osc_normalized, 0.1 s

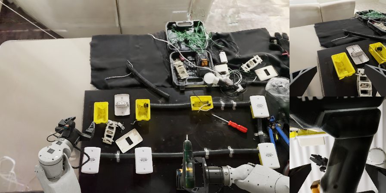R 242 -131 108, 6 99 -11, -99 7 9, 89. L 470 291 198, 79 -27 -55, -31 -95 1, 90. Camera 67 57 1244, 44 -3 -90, -5 -100 1

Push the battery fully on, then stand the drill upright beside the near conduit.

[0.004, -0.009, 0.001, 0.000, 0.000, 0.000, -1.00, 0.000, 0.000, 0.000, 0.000, 0.000, 0.000, -1.00]
